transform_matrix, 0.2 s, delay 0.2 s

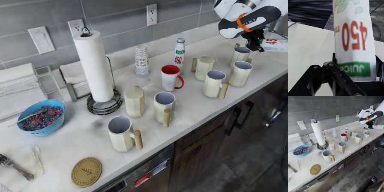R 566 -417 148, -45 -64 -63, -43 77 -47, 57. Camera 187 505 521, 67 -36 -65, -51 -86 -5
matrix: -0.784 -0.430 -0.447 0.566 -0.057 0.768 -0.638 -0.417 0.618 -0.475 -0.627 0.148; gripper: 0.057

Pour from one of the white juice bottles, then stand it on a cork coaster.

matrix: -0.778 -0.428 -0.460 0.570 -0.029 0.756 -0.654 -0.428 0.627 -0.496 -0.601 0.150; gripper: 0.018
